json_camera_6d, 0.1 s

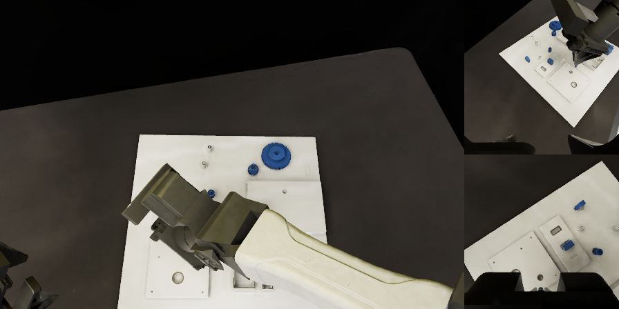R -60 162 662, -38 20 90, 56 -72 40, 10. L -278 177 547, 50 -14 86, 71 63 -31, 74. Camera 744, 3 -46 -89
{"right": {"position": [-0.060, 0.162, 0.662], "rotation": [-0.732, -0.661, -0.167, 0.563, -0.724, 0.398], "gripper": 0.010}, "left": {"position": [-0.278, 0.177, 0.547], "rotation": [0.493, -0.767, -0.410, 0.714, 0.626, -0.313], "gripper": 0.074}}

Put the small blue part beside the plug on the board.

{"right": {"position": [-0.065, 0.167, 0.674], "rotation": [-0.733, -0.652, -0.191, 0.555, -0.737, 0.387], "gripper": 0.000}, "left": {"position": [-0.278, 0.177, 0.547], "rotation": [0.493, -0.767, -0.410, 0.714, 0.626, -0.313], "gripper": 0.074}}
